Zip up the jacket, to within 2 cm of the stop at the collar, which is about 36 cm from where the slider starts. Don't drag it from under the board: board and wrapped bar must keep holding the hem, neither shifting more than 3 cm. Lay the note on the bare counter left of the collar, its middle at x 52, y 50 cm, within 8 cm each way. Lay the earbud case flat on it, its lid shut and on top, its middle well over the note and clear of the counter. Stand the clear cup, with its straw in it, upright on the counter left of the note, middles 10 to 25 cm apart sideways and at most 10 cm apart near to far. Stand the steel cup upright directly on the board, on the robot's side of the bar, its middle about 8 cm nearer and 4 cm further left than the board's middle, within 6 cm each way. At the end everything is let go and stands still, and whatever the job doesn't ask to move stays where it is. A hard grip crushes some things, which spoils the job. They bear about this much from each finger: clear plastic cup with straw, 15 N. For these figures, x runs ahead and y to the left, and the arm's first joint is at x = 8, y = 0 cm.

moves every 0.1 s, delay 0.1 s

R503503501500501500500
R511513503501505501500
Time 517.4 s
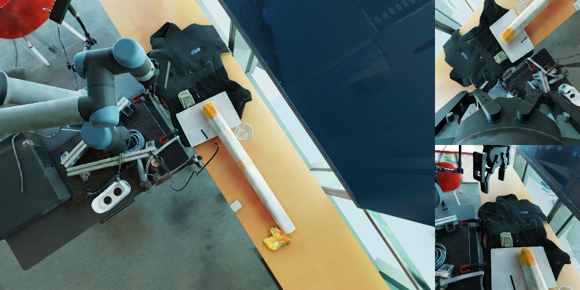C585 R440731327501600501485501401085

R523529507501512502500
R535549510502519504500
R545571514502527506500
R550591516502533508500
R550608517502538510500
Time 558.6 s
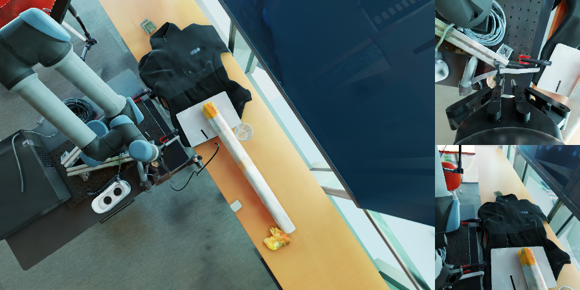C585 R430789263500600500572500569020

R497516488
R498518491
R499519495
R499521497
R500521499
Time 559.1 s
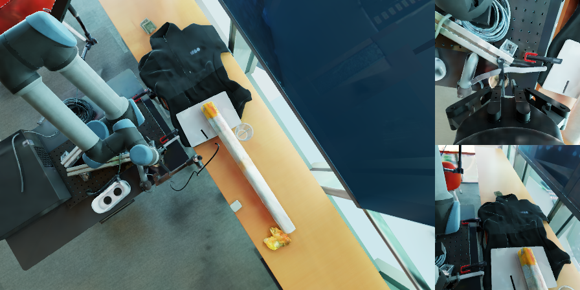C585 R429794259500600500572500569020

R500521499
R500520500
R500515500
R500510500
R500506500500499500481
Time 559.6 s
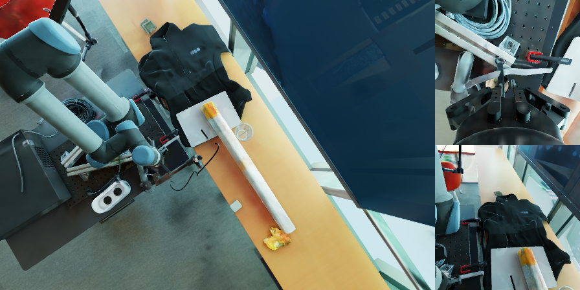C585 R429800259500600500572500569020

R500503500500499500481
R500501500500500500481
hold
R500499500500500500492
R500498501500500500492
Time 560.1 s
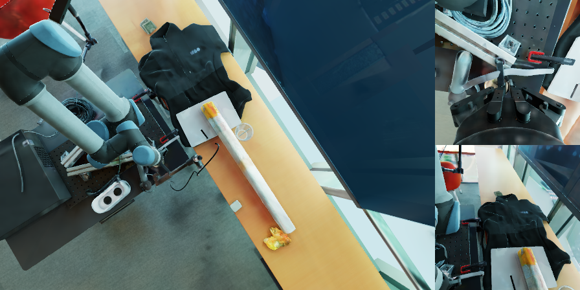C585 R429801259500600500572500570008

R500498501500500500492
hold
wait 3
R502497501
R504495501
R509495504
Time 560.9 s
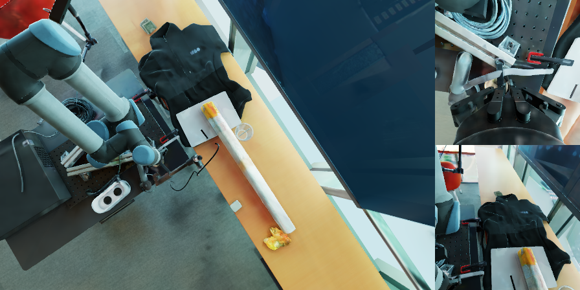C585 R429801260499600500572500570008

R514496506
R518497508
R520498509
R522498510
R522498510
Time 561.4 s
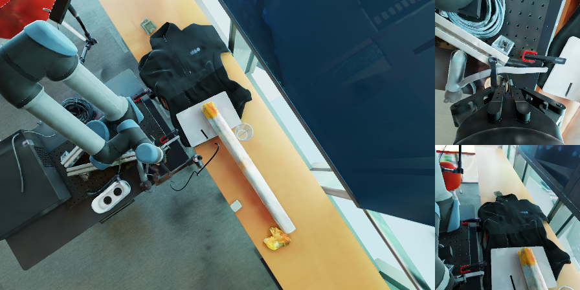C585 R433800262499600500572500570008

R523498510
R518498508
R519488510
R520478513
R520458513
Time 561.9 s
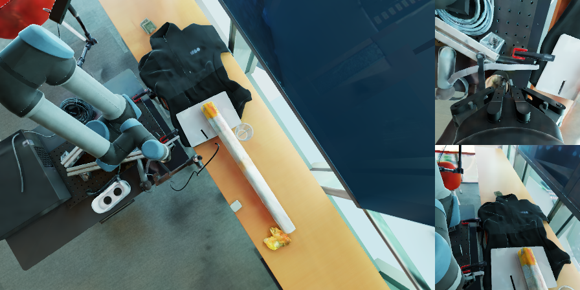C585 R439799265499600500572500570008

R520440511
R515447507
R510460504
R506476502
R503488501
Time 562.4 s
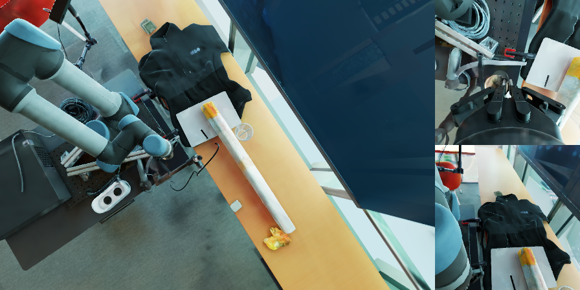C585 R444785268499600500572500570008

R502494500
R501498500
hold
hold
R500502500
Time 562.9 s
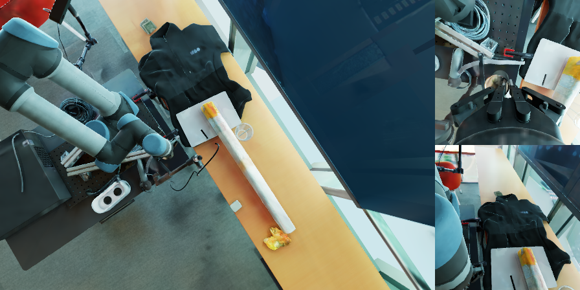C585 R444782268500600500572500570008

R500502500
R500502500
R499502500
hold
hold
hold
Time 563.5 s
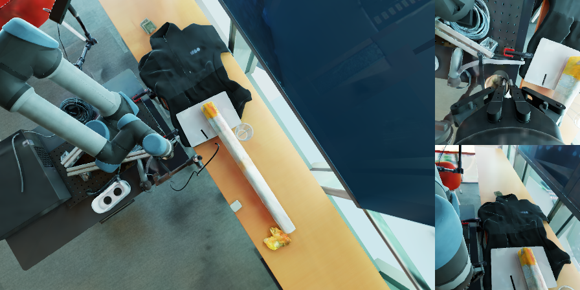C585 R444783268500600500572500570008

hold
R502500501500498500493
R506501506500492500493
R513503513500482500493
R520505522500470499493
R528508532500459499493
R533511542500448499493
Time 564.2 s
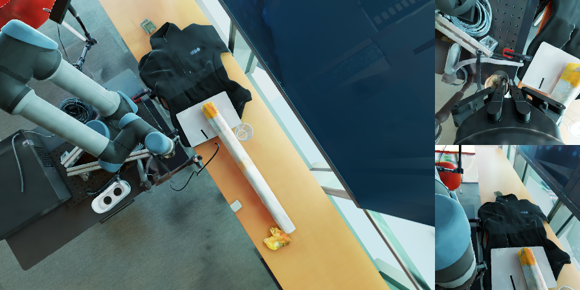C585 R446784271499600500562500578008

R537514552500440499493
R538517561500434500493
R536520568500431500493
R533522573500431500493
R528523575500432499493
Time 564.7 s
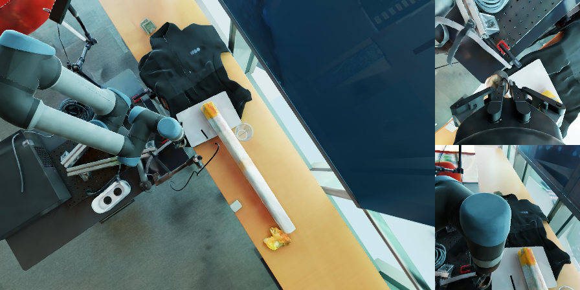C585 R457789286499600501505499600008

R523523574500437499493
R517522568500443499493
R512519558500453499493
R508514544500465499493
R505509529500477499493
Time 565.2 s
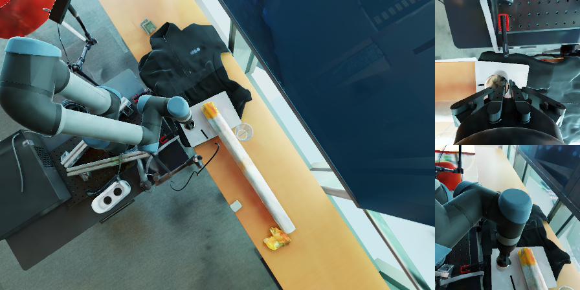C585 R463796307499600500445499584008

R504505518500487499493
R503502510500493500493
R503500505500497500493
R502499503
R502499502
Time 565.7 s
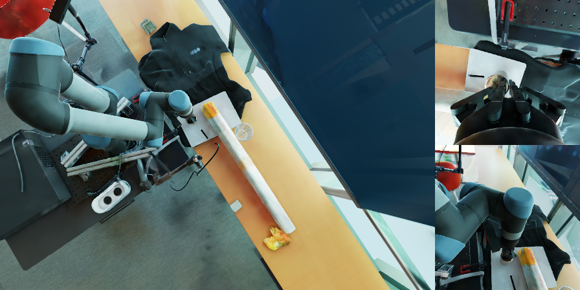C585 R463798312500600500433499574008

hold
hold
hold
hold
R499506499
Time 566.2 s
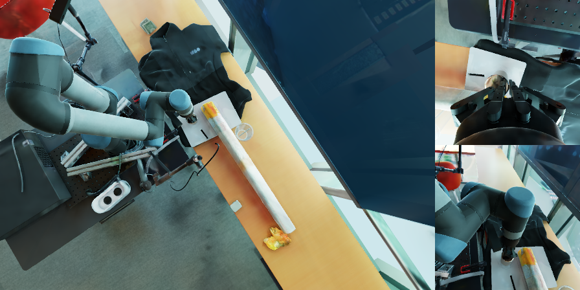C585 R464798313500600500433500574008

R499512499
R499516499
R499517499
R499516499
R499514499
R499511499
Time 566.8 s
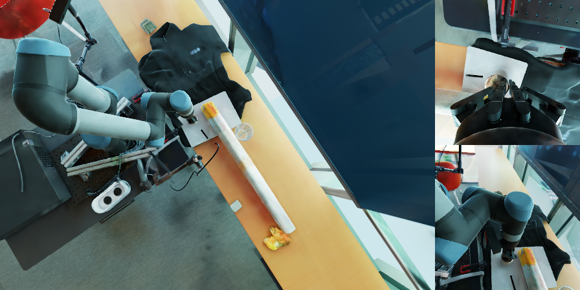C585 R464801313500600500433499574008

R499508499
R499505499
R499503499500500500516
R499502499500500500516
R499501499500500500516
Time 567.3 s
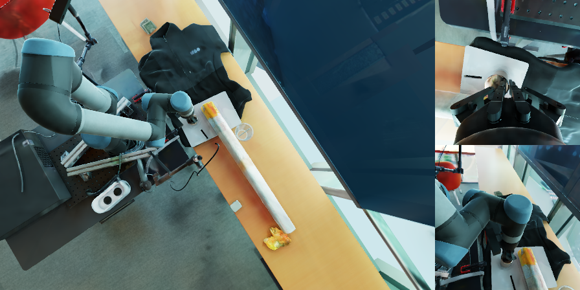C585 R464804313500600500433500574008

R499501499500500500516
R499500500500500500507
hold
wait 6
R501491500
R501482500
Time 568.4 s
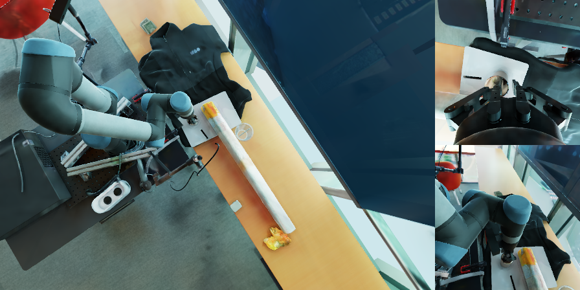C585 R464804313500600500433499574024

R501470500
R501462500
R500456502500500500538
R498453504500500500538
R497451506500500499538
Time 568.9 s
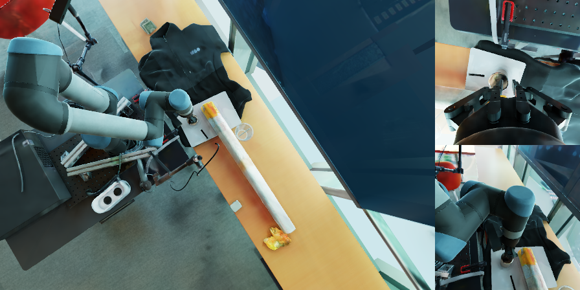C585 R464795313499600500433499574024

R496450508500500499538
R497461507500500499524
R498473505500500500509
R499484503
R500492501
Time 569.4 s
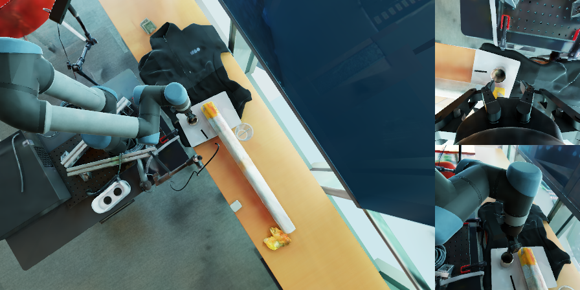C585 R462783315500600500433500574062

R500496501
R501498500
hold
hold
hold
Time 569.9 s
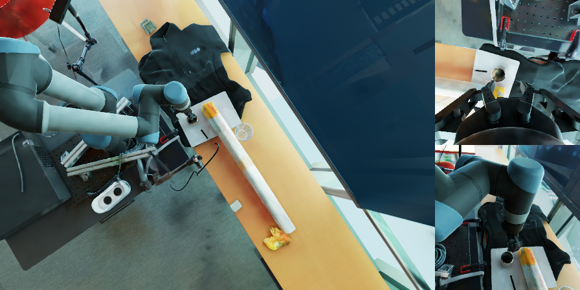C585 R462781315500600500433499574062

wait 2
R503499500
R511493500501502499500
R523483499502504498500
R538471498504506498500
R553458496506508497500
R568445494508510497500
R579432490510512496500
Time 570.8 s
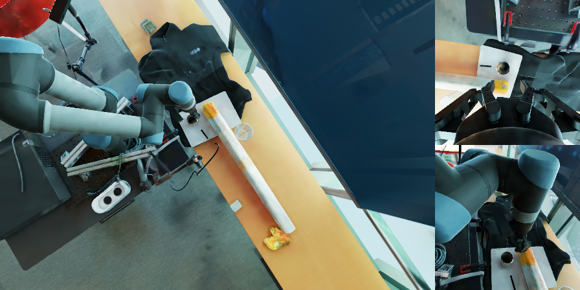C585 R471775315502600503436499577062

R588419486512514495500
R594408481513515494500
R572426484510512495500
R573419480511512495500
R574411476512513495500
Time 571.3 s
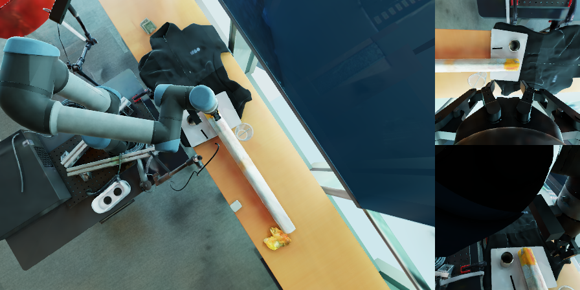C585 R496751311509599514446493584062

R578397470513515494500
R561417475511512495500
R560410471511513494500
R557404468512513494500
R557394463513514493500
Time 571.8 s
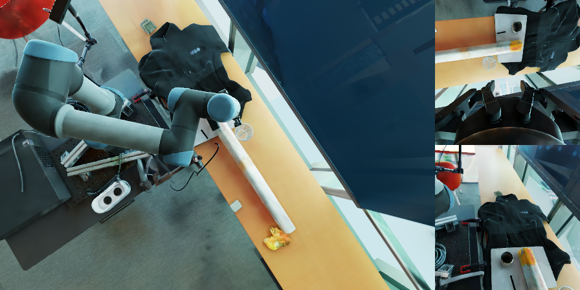C585 R517724304517596524457485589062

R555387460514515493500
R540412468511512494500
R534414468511511494500
R528416469511511494500
R525414468511511494500
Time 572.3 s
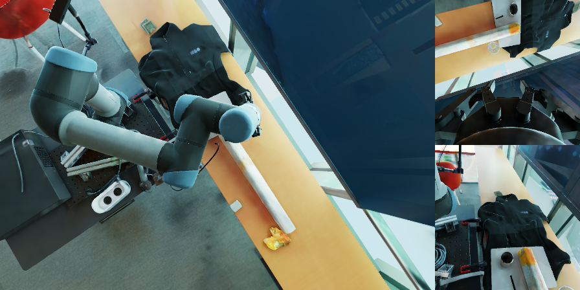C585 R532694294528590533468476592062

R521416469511511494500
R516422471510510495500
R512434475509509496500
R508447480507507496500
R505463485505505497500
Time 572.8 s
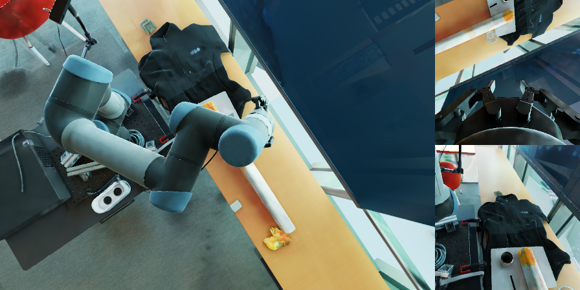C585 R538669286537584539476468592062

R503477490503503498500
R502488493
R502495495
R501499497
R501501497
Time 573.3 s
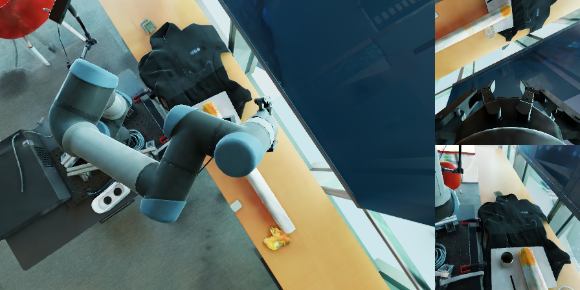C585 R538661283540582540478466591062

R501502498
R501502498
R500501499
hold
hold
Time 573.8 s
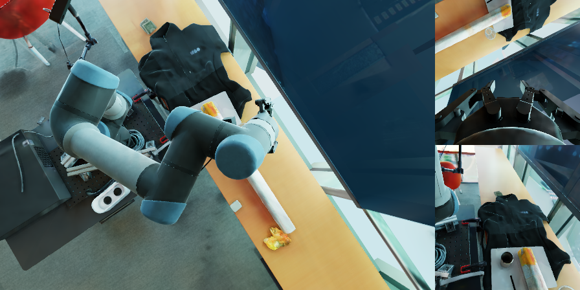C585 R539662282540582540478466591062

hold
R503507495499500500500
R513527479496498501500
R525559455491496502500
R537597426486493503500
R531587434487494502500
R533617414484491504500
R523591434487493503500
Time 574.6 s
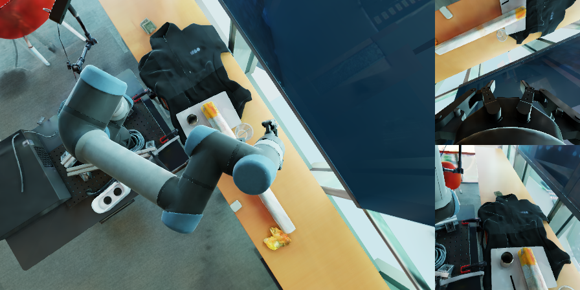C585 R546680269537586534475474593062

R522624413484490505500
R514598433488492504500
R509634412484488507500
R504605432488490505500
R494640413484487508500
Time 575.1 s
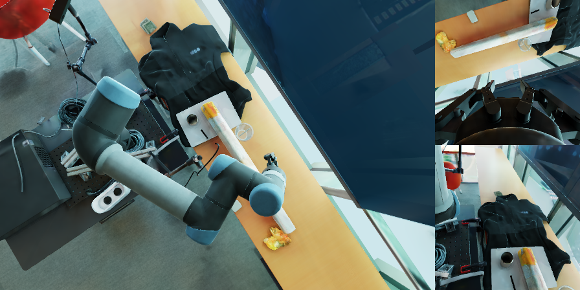C585 R552712246530592524467486593062

R492609434488490507500
R479640419485486509500
R481608439489489508500
R467634429487486510500
R472602447490489508500
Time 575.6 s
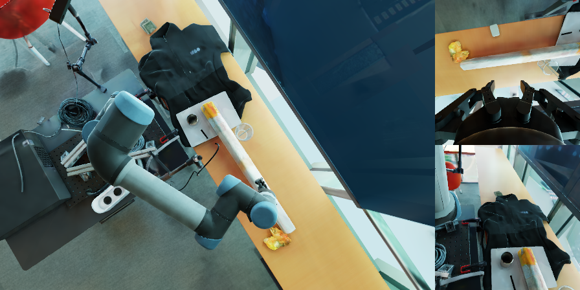C585 R549749223520597514457496590062

R457622441489486511500
R465592457492489508500
R453606454491487510500
R446608456492486511500
R455586466493489509500
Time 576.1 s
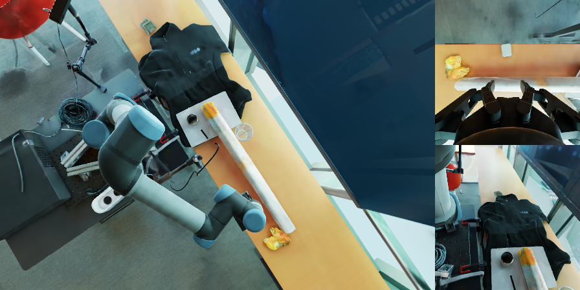C585 R538782207510599506445501584062

R455579471494490509500
R464560480496492507500
R474542487497494505500
R483527492498496503500
R491515496
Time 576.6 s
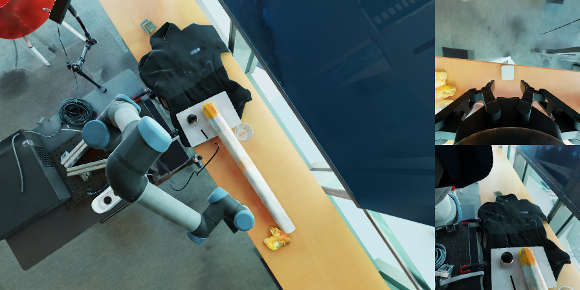C585 R526803199501600501437500578062

R495508498
R497504499
R498503500
R499502500
hold
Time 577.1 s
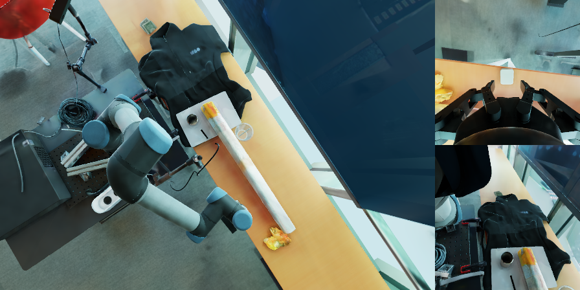C585 R525806198500600500436500577062

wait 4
R501505500
R501511499
R501517498
R501521498
R501521498
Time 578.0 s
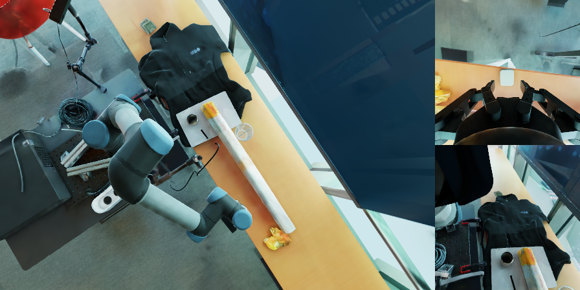C585 R525808198500600500436500577062

R501522499
R500523499
R500524499
R500520500
R500519500
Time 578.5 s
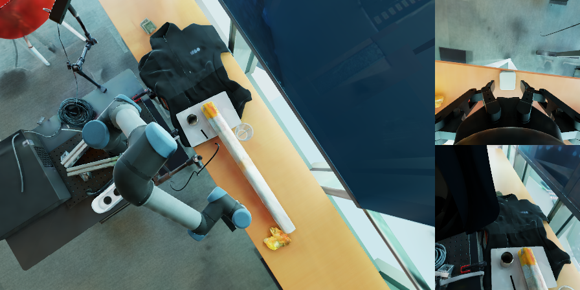C585 R525815197500600500436500577062

R500518500
R500515500
R500512500
R500508500
R500505500
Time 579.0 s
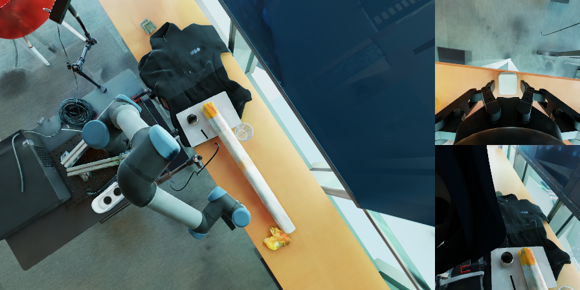C585 R525820197500600500436500577062

R500503500500500500460
R500502500500500500460
R500501500500500500460
hold
R500500500500500500460
